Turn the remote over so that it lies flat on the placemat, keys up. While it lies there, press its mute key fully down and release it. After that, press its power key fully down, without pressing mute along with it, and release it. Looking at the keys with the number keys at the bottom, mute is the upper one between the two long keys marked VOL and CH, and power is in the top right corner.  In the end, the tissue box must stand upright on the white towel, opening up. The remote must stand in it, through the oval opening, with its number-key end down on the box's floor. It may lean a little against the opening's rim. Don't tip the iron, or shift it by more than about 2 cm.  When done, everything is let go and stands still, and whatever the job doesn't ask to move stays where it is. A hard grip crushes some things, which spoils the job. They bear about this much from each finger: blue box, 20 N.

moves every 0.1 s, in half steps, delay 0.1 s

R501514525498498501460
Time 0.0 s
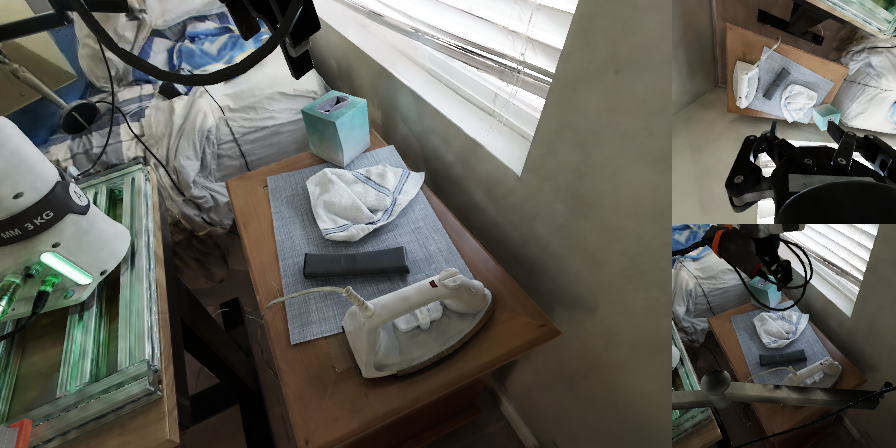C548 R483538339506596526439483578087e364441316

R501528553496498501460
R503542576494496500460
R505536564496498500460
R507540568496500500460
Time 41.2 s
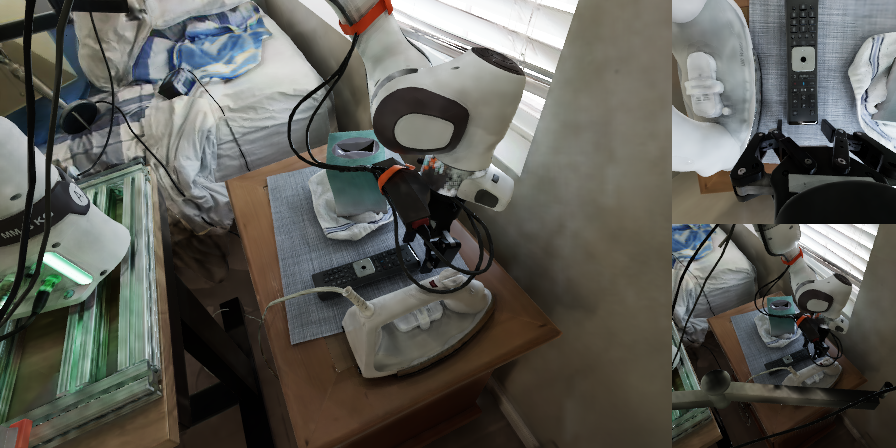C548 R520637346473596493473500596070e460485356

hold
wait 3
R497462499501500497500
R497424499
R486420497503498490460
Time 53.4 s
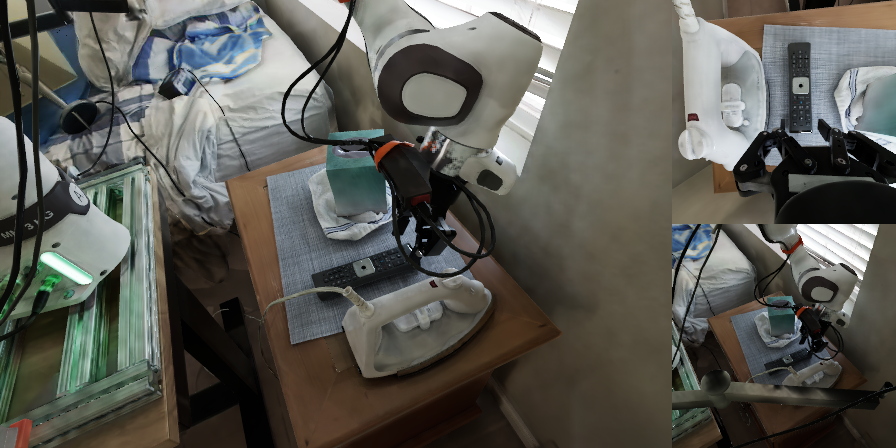C548 R515625343463592489472500596065e456478356

R493536503497500510500
R496536501498500507500
R498536501
R501532502
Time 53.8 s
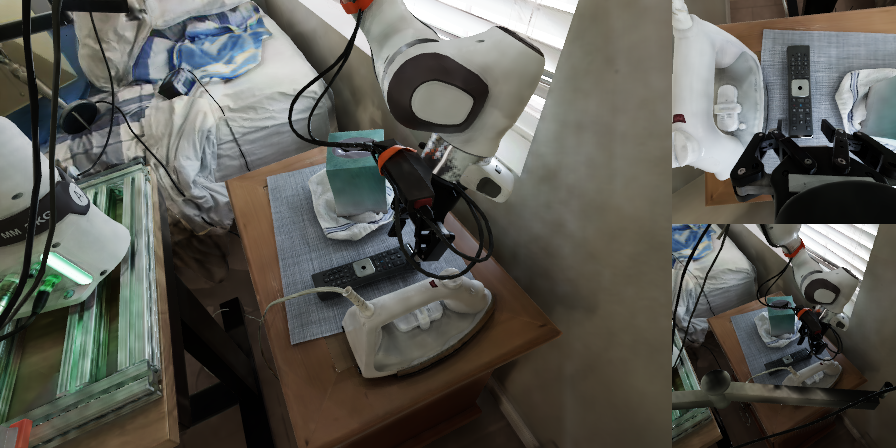C548 R513629343458590487472501596070e458482357

R501526504
R502524506
R500522506
R500522506
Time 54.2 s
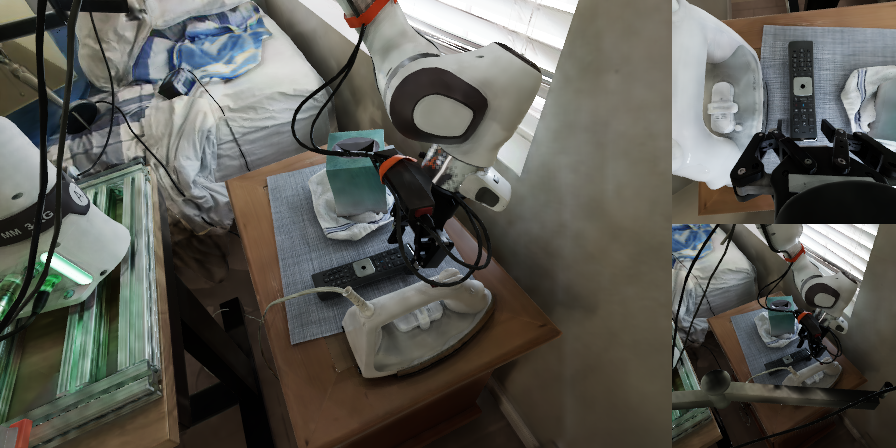C548 R513633343457589486472501596070e459485358

R501522508
R504518509
R504514509
R506510510
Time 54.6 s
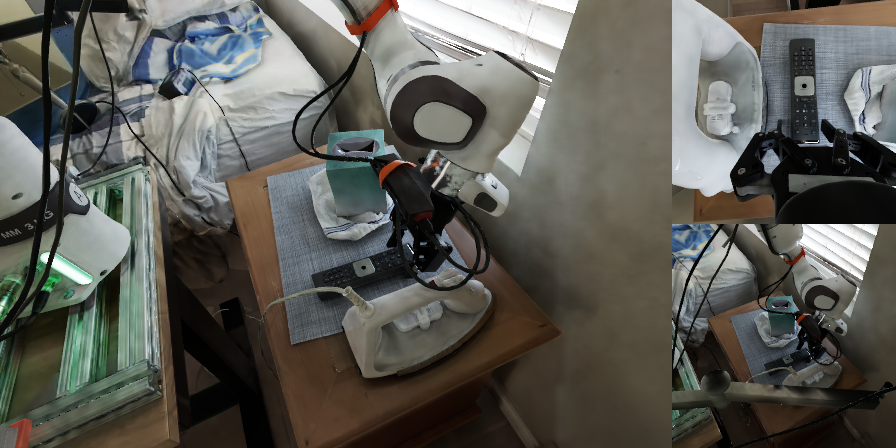C548 R512635342457589486471502596070e460487358

R504508511
R504506511
R504506509
R504506509
R503506507
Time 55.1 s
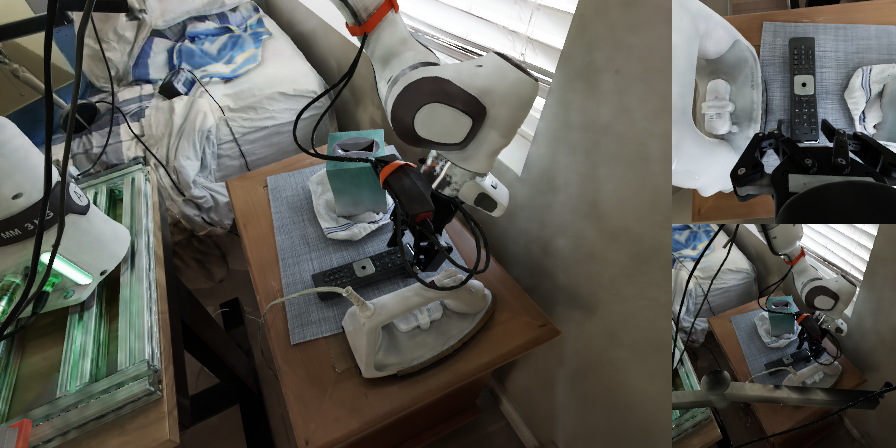C548 R512635343457589486471501596070e460487358

R504504505
R501502504
R501502502
hold
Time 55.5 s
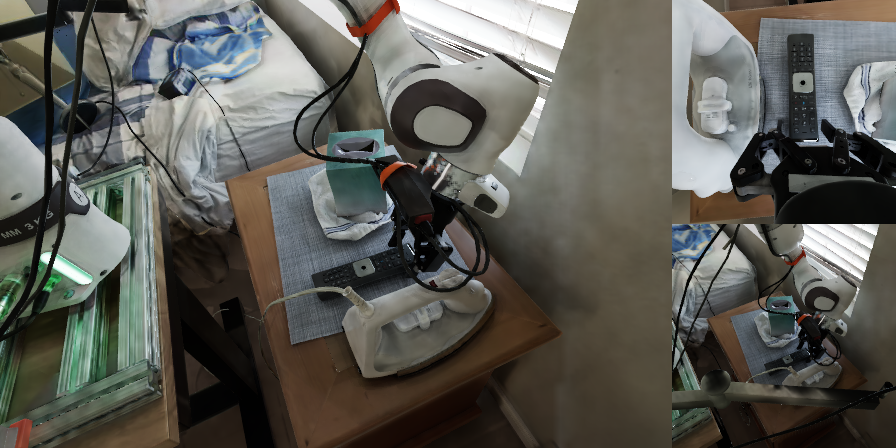C548 R513636343458590487472500596070e460487357

hold
hold
hold
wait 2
R499500498500500500460
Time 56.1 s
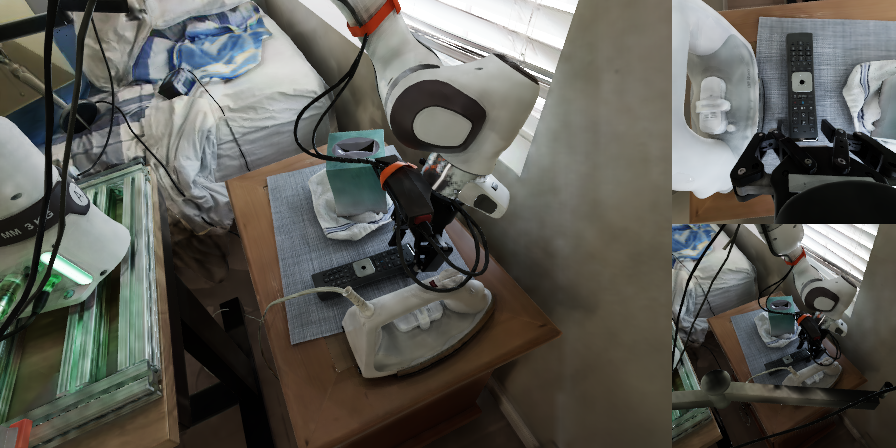C548 R513636343458590488473500596070e460487357

R500500500500500500460
R499500498500500500460
R499500498500498500460
R499500498500498500460
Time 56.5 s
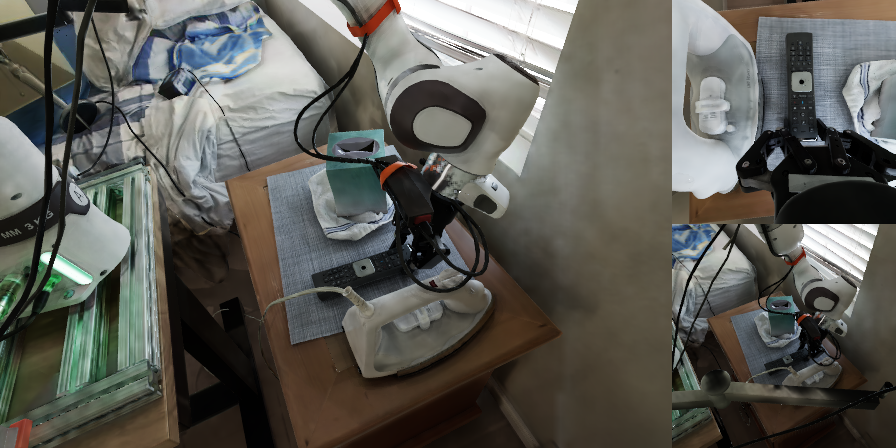C548 R513636344458590488473500596051e460487357

R499500498500498500460
R499500498500498500460
hold
hold
hold
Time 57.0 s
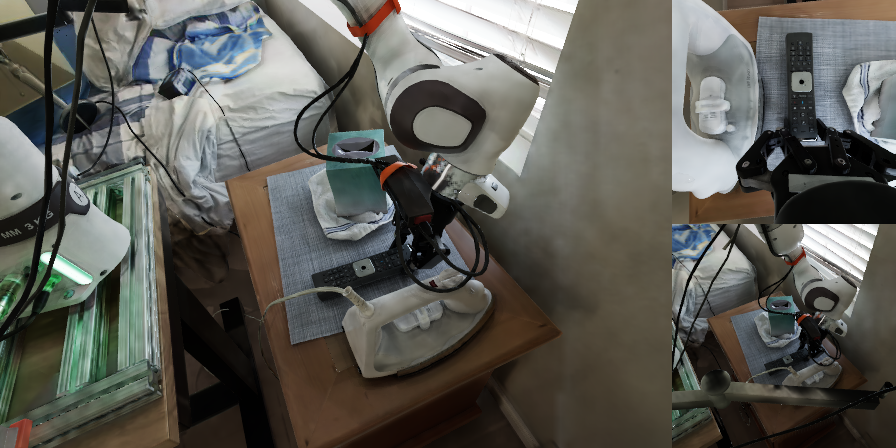C548 R513636344458590488473500596051e460487357

hold
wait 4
R499456498499498498490
R500412500500496496490
R499382503507488484490
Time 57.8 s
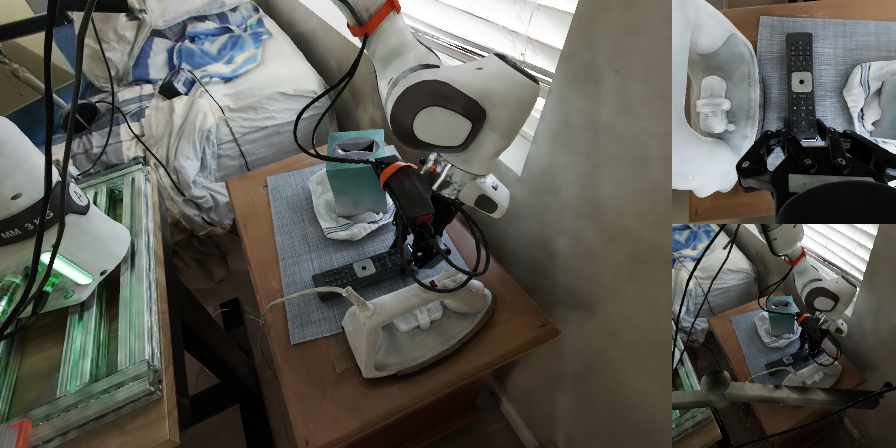C548 R513635343458590488472500596051e460486357

R492360507512480476490
R482352509516474470490
R469352508518470468490
R464356507518468468490
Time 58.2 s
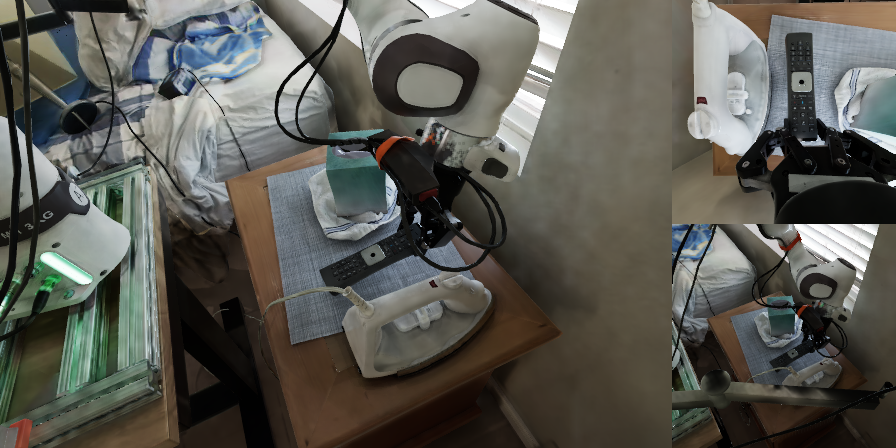C548 R518621344472595490463499593051e453473356

R461360509519466465490
R462366513519466467490
R462368517521466466490
R463370525524466467490
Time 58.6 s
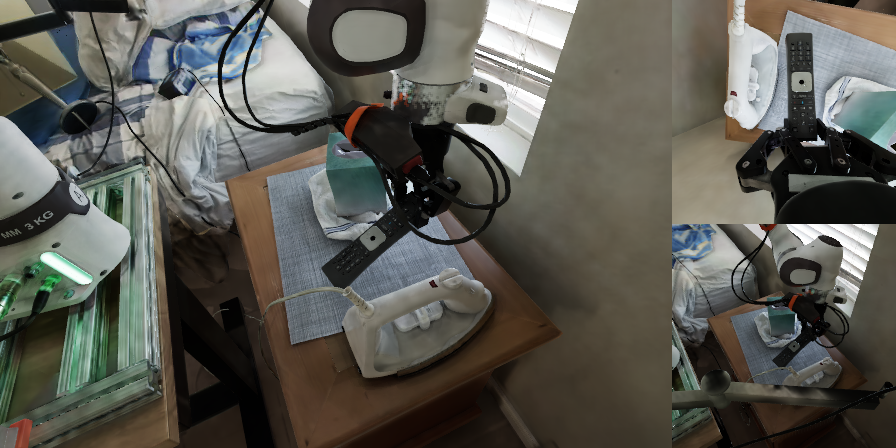C548 R517604345491599495448499585051e440456351

R465372531528466466490
R465374537533468468490
R466376541533468468490
R467378543533468468490
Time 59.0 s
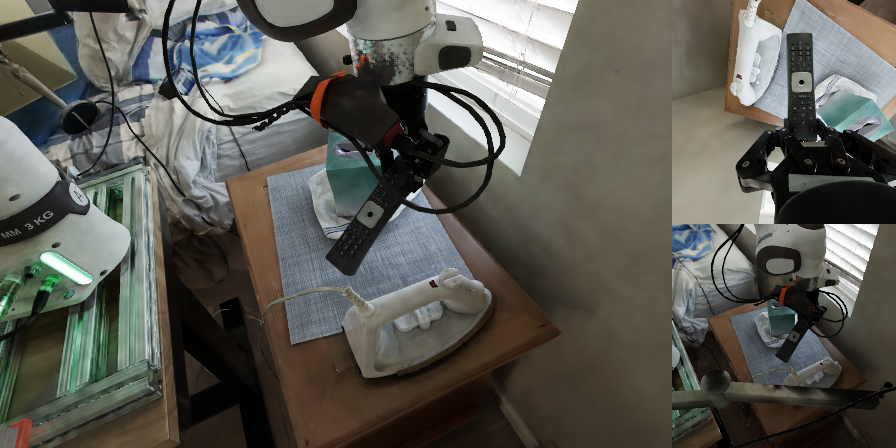C548 R515589349507599508434498575051e426445344

R470380544533468468490
R469382548533468468490
R470386550533466470490
R467394560536466471490
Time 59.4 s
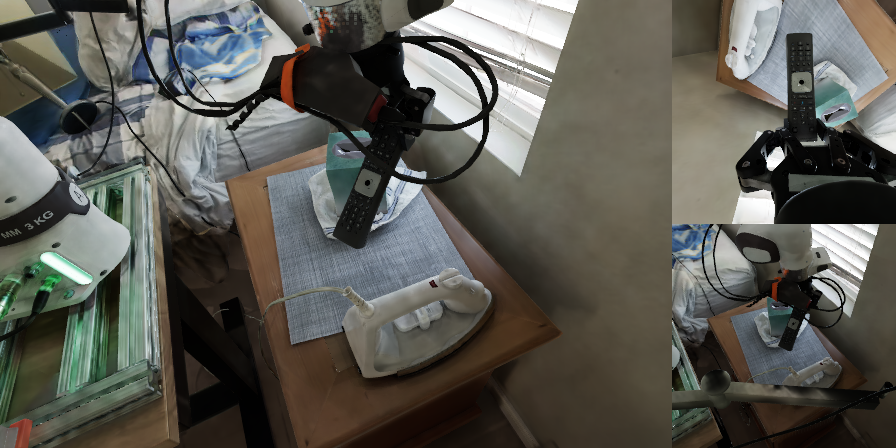C548 R512575355519595526423498564051e412439340

R466402567537464475490
R465412576540464476490
R465422582543464477490
R465428586543466479490
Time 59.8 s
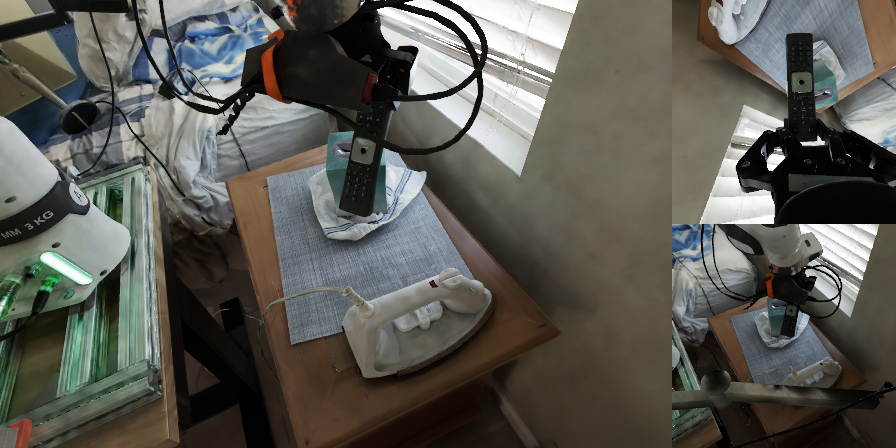C548 R508564364525586545413499550051e402436337

R465432588543466479490
R468438589546464480490
R470444584544466481490
R479452564535474484490
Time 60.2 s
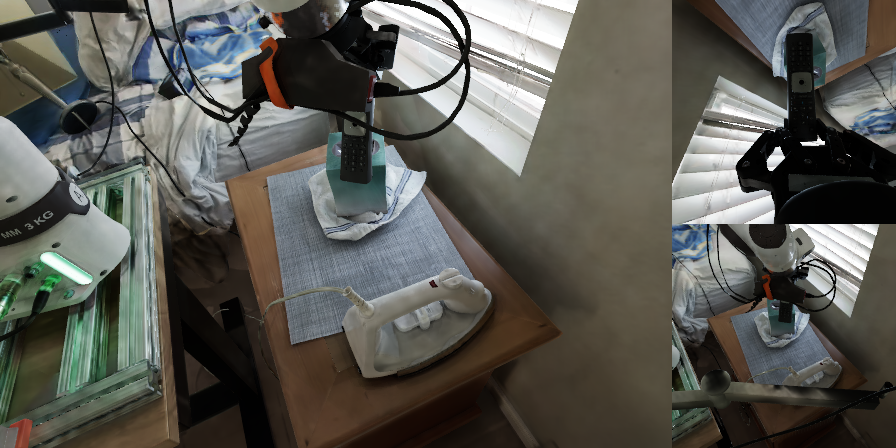C548 R503559375522573565406498535051e399436336

R485462555532478488490
R487470554532478490490
R489476554531478490490
R496480540525482493490
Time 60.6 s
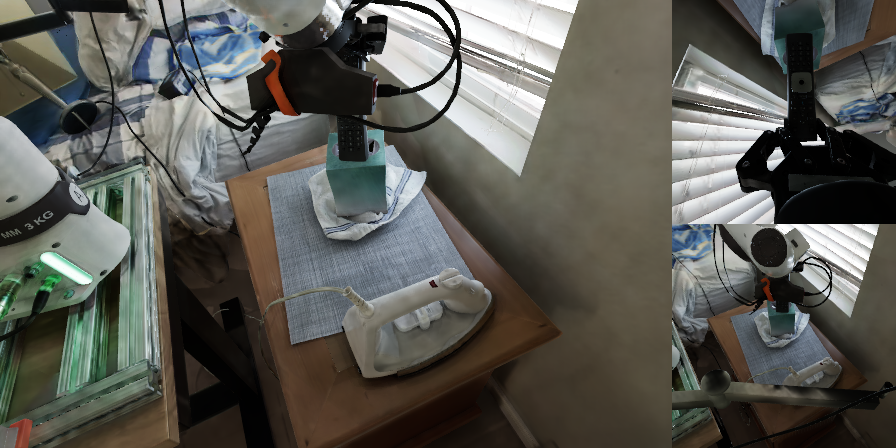C548 R499556382518561577403499524051e400436335

R501482536523484493490
R507480534521486494490
R511478534521486494490
R511478534521486494490
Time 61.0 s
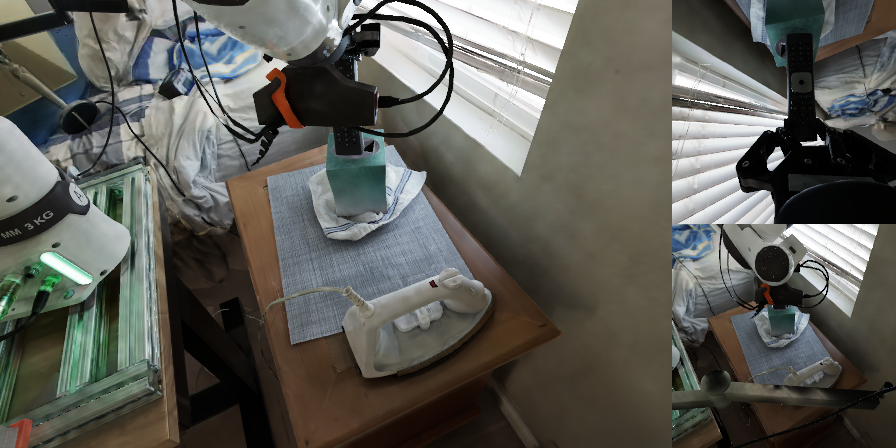C548 R497557385514555583402499517051e404437336

R513478534521488494490
R512478532521488494490
R514478525518490495490
R516476520516492496490
